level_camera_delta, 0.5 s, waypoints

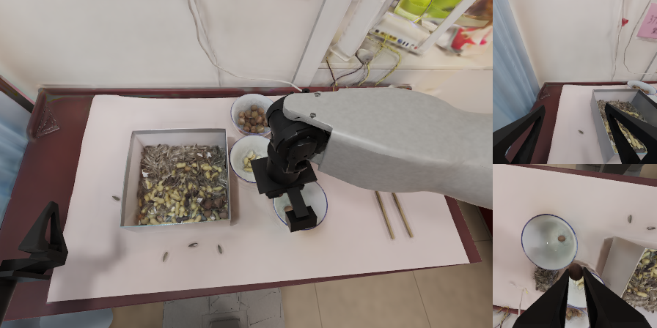R 110 451 132, 12 99 -12, -97 9 -24, 21. L -296 358 61, -7 14 99, 100 0 7, 89. Camera 603, 9 92 38, 100 -10 0

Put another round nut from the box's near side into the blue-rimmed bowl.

R566577493501509498497 L500500500500500500499
